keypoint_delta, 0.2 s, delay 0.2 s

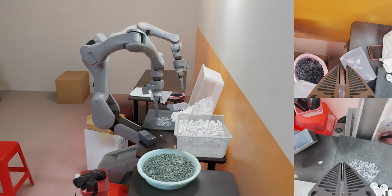R 62 729 1667, 0 100 -4, -2 4 100, 3. L 290 694 2129, 17 98 -8, -2 -8 -100, 17. Camera 819, 0 34 94, 100 0 0

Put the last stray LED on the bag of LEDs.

R501497501500500507501499498 L500500500500500495500500504
